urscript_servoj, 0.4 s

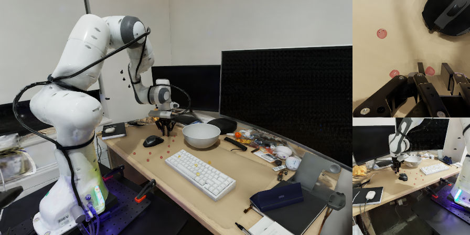R joints 5 34 6 -116 -7 149 0, 584 110 18, -1 0 -100, -26 97 0, 30. Camera -217 -560 503, 76 56 -34, 58 -81 -4
servoj([0.0857, 0.5861, 0.0971, -2.0274, -0.1291, 2.6053, -0.0055])
rq_move(168)

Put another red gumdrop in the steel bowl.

servoj([0.0883, 0.5995, 0.0924, -2.0204, -0.1338, 2.6221, -0.0050])
rq_move(255)
